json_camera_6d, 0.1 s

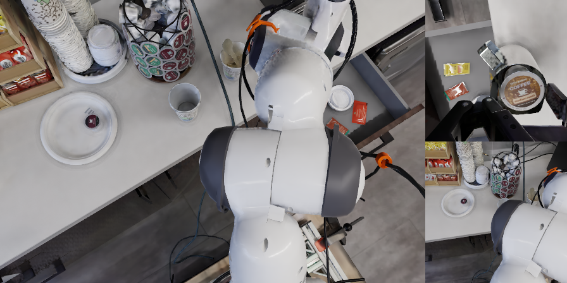R 248 -212 1077, 1 27 96, -36 -90 26, 59. Camera 1086, 0 -26 -96
{"arm": {"position": [0.248, -0.212, 1.077], "rotation": [-0.932, 0.351, -0.085, -0.361, -0.896, 0.260], "gripper": 0.059}}

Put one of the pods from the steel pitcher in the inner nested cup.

{"arm": {"position": [0.246, -0.213, 1.079], "rotation": [-0.930, 0.355, -0.097, -0.368, -0.897, 0.247], "gripper": 0.059}}
